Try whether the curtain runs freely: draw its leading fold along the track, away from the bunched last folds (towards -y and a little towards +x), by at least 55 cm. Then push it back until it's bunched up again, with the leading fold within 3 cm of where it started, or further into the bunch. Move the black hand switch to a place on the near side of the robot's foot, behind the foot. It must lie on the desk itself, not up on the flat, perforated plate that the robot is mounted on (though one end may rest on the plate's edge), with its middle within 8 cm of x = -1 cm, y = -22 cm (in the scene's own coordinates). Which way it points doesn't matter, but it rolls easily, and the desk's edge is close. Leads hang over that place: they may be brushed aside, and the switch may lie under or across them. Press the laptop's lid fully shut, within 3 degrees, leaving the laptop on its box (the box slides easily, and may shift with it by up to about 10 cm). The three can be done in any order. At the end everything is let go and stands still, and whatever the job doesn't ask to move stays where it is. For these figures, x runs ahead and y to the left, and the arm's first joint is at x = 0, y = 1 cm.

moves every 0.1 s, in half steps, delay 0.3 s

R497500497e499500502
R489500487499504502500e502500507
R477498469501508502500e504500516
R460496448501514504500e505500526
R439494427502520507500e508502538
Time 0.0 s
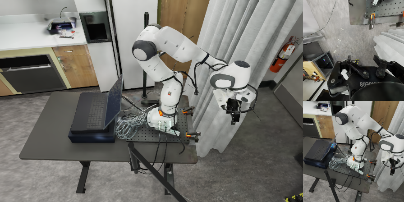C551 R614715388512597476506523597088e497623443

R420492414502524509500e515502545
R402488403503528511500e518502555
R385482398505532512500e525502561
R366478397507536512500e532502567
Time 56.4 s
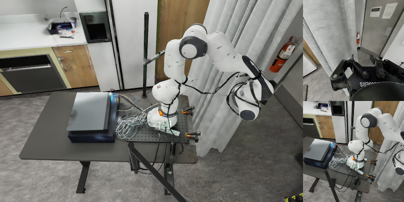C551 R670712440556534575580501440065e550616435

R483510495
R487506494
R491502495
R496500499
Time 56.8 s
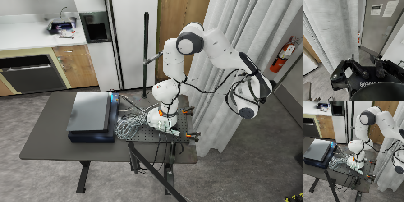C551 R668712440556536575580501440065e547616439

hold
hold
hold
hold
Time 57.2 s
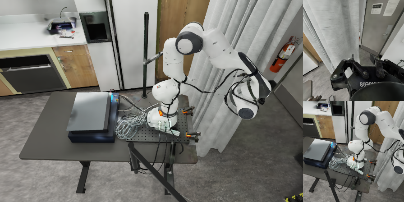C551 R666713439555538574580501440065e547616440

hold
hold
hold
hold
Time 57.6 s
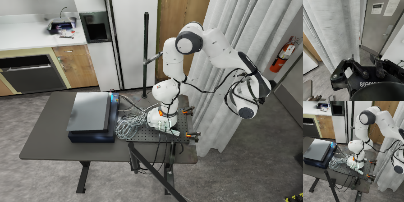C551 R666712440555538574580501440065e546616440

hold
hold
hold
hold
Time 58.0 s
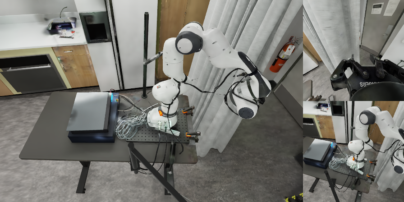C551 R666712440555538574580501440065e546616440

hold
hold
hold
hold
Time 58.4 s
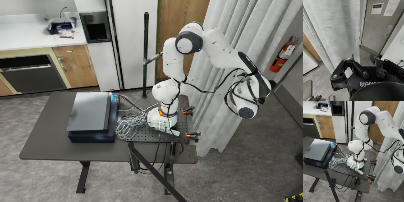C551 R666712440555538574580501440065e546616440

hold
hold
hold
hold
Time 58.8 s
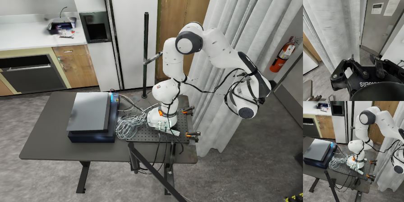C551 R666712440555538574580501440065e546616440

done
